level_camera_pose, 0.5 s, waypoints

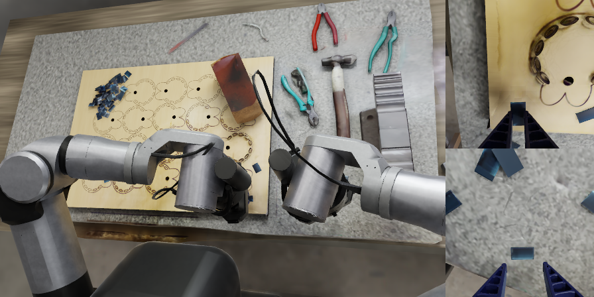R -2 836 113, -1 100 1, 90 0 44, 36. L -178 820 144, 0 100 1, -1 -1 100, 13. Camera 870, -26 92 30, 96 27 0
R500709278499600501590500544036 L456705286500600501499499600013

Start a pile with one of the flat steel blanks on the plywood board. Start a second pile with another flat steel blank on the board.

R500714278500600500590500544037 L455710286500600501499499600000
